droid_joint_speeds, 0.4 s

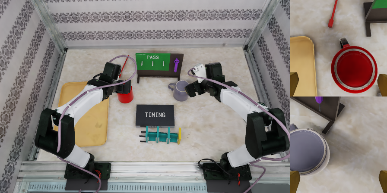R joints 13 86 54 -16 -4 -17, 388 -205 124, 63 21 -75, 46 -87 15, 93. L joints -22 87 60 -26 -10 -12, 378 189 136, 62 -4 -79, -9 -100 -2, 93. Camera -185 17 963, 51 3 -86, 1 -100 -3

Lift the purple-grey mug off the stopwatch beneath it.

[0.05, 0.18, 0.29, -0.31, -0.08, -0.11, 0.00, -0.06, 0.21, 0.21, -0.22, 0.10, -0.03, 0.00]
